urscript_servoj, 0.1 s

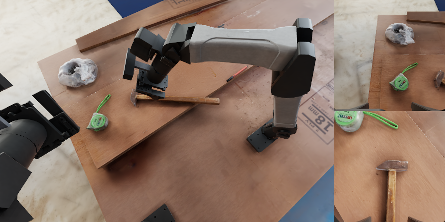R joints 38 124 112 -53 -7 -14, 374 8 97, 26 36 -90, 81 -58 0, 61. L joints 0 75 80 -48 -1 -1, 340 303 246, 74 2 -67, 2 -100 0, 74. Camera 120 132 584, 31 -21 -93, -56 -83 0
servoj([0.6709, 2.1597, 1.9626, -0.9303, -0.1193, -0.2520]) # right
rq_move(44) # right
servoj([0.0086, 1.3094, 1.3996, -0.8310, -0.0147, -0.0127]) # left
rq_move(1) # left

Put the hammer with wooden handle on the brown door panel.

servoj([0.6629, 2.1954, 1.9850, -0.9351, -0.1197, -0.2515]) # right
rq_move(42) # right
